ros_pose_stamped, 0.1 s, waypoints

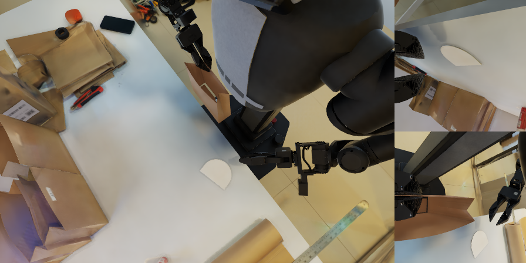R 23 -183 150, -12 74 -66, 98 0 -17, 1. L 114 160 82, 75 -55 -37, 52 13 85, 25. Camera 340 194 875, -18 -26 -95, -82 58 0
right_pose: {position: {x: 0.0230, y: -0.1829, z: 0.1502}, orientation: {x: -0.668, y: -0.619, z: -0.230, w: 0.343}}
right_gripper: {position: 0.0014}
left_pose: {position: {x: 0.1142, y: 0.1603, z: 0.0823}, orientation: {x: 0.644, y: 0.521, z: 0.141, w: 0.543}}
left_gripper: {position: 0.0253}

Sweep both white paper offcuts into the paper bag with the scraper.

right_pose: {position: {x: 0.0241, y: -0.1927, z: 0.1657}, orientation: {x: -0.666, y: -0.623, z: -0.240, w: 0.333}}
right_gripper: {position: 0.0000}
left_pose: {position: {x: 0.1134, y: 0.1598, z: 0.0823}, orientation: {x: 0.642, y: 0.520, z: 0.141, w: 0.545}}
left_gripper: {position: 0.0264}
